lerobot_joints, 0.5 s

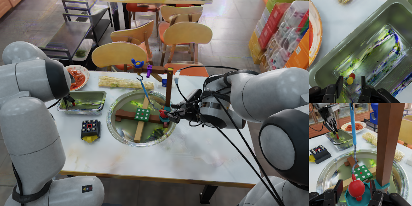R joints 52 -4 -35 -151 115 142 -143, 467 -27 183, 44 75 -49, 83 -55 -8, 53. L joints 16 30 11 -111 -31 142 92, 588 536 69, 19 -17 -97, -68 -74 0, 37. Camera -120 -2 952, 63 5 -78, 8 -100 0
{"right_j1.pos": 51.9, "right_j2.pos": -3.7, "right_j3.pos": -34.6, "right_j4.pos": -151.0, "right_j5.pos": 115.5, "right_j6.pos": 141.5, "right_j7.pos": -142.6, "right_grip.pos": 60, "left_j1.pos": 16.2, "left_j2.pos": 29.6, "left_j3.pos": 10.9, "left_j4.pos": -111.0, "left_j5.pos": -30.7, "left_j6.pos": 141.9, "left_j7.pos": 92.2, "left_grip.pos": 41}

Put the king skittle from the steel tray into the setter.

{"right_j1.pos": 51.4, "right_j2.pos": -4.6, "right_j3.pos": -35.3, "right_j4.pos": -151.6, "right_j5.pos": 112.4, "right_j6.pos": 141.3, "right_j7.pos": -140.6, "right_grip.pos": 60, "left_j1.pos": 16.4, "left_j2.pos": 30.6, "left_j3.pos": 11.0, "left_j4.pos": -110.0, "left_j5.pos": -31.5, "left_j6.pos": 141.6, "left_j7.pos": 93.4, "left_grip.pos": 42}
